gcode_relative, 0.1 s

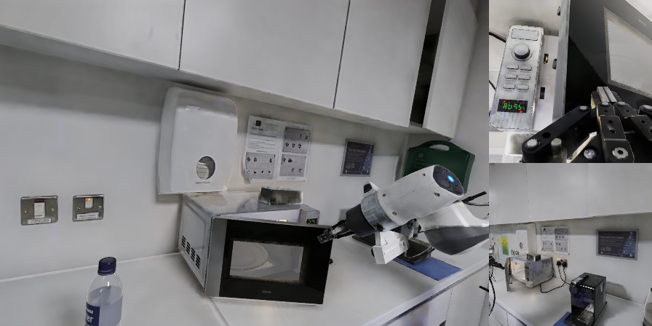R 354 404 228, 75 7 -66, -14 99 -5, 0. Camera -103 966 483, 85 -51 -10, -50 -86 12

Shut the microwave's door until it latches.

G91 G1 X7.4 Y-4.0 Z0.0 A-0.1 B-0.4 C-0.4 S0.3
